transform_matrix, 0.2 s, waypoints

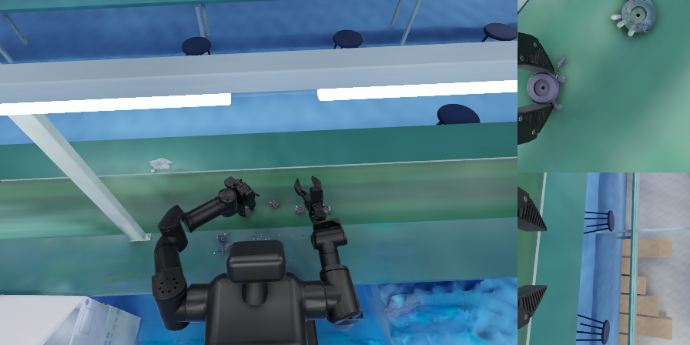R 592 -243 159, 96 13 -26, 14 -99 1, 67. L 508 48 15, -1 -1 -100, 64 -77 0, 41. Camera -160 -26 1324, 57 0 -82, -3 -100 -3
right matrix: 0.254 0.136 0.958 0.592 0.049 -0.991 0.127 -0.243 0.966 0.014 -0.258 0.159; gripper: 0.067
left matrix: 0.772 0.636 -0.008 0.508 0.636 -0.772 -0.011 0.048 -0.013 0.004 -1.000 0.015; gripper: 0.041

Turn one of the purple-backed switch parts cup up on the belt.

right matrix: 0.258 0.138 0.956 0.591 0.048 -0.990 0.130 -0.241 0.965 0.012 -0.262 0.157; gripper: 0.066
left matrix: 0.775 0.632 -0.003 0.510 0.632 -0.775 -0.007 0.050 -0.007 0.003 -1.000 0.017; gripper: 0.028
